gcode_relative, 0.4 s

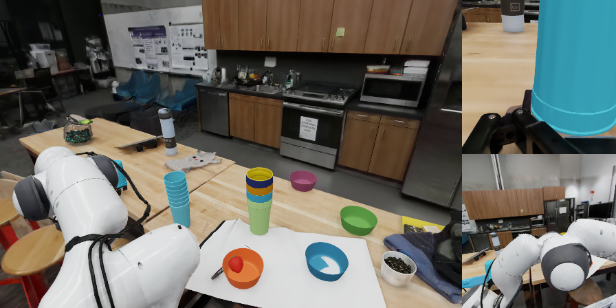R 673 -437 29, -11 -98 -17, -99 11 0, 75. Camera -299 156 653, 47 -77 -43, -86 -51 -4

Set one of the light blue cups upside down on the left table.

G91 G1 X0.1 Y-0.2 Z1.1 A0.0 B0.0 C0.0 S39.5
